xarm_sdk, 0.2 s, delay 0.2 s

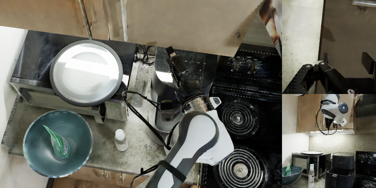R 673 -61 632, 88 48 2, -7 9 99, 64. Camera 162 -20 1532, 38 3 -92, 9 -100 0
arm.set_servo_cartesian([672.8, -60.5, 631.8, 88.9, 6.4, 118.4])
arm.set_gripper_position(620)

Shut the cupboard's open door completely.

arm.set_servo_cartesian([646.5, -67.8, 626.9, 88.1, 4.9, 118.3])
arm.set_gripper_position(625)
